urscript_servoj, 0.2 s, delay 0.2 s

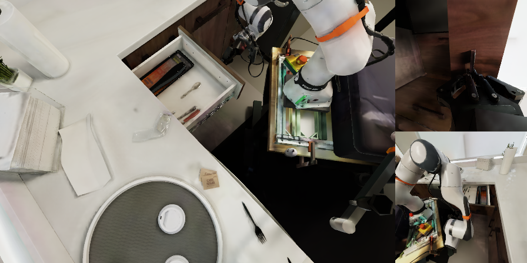R joints -11 56 -37 -132 95 75 -90, 381 -120 -120, 60 75 -26, 17 20 97, 13. Camera 405 522 737, 4 -29 -96, -99 -15 0
servoj([-0.1991, 0.9815, -0.6381, -2.2951, 1.6528, 1.3089, -1.5644])
rq_move(217)

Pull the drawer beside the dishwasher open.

servoj([-0.2353, 0.9990, -0.6536, -2.2759, 1.6198, 1.2763, -1.5888])
rq_move(255)
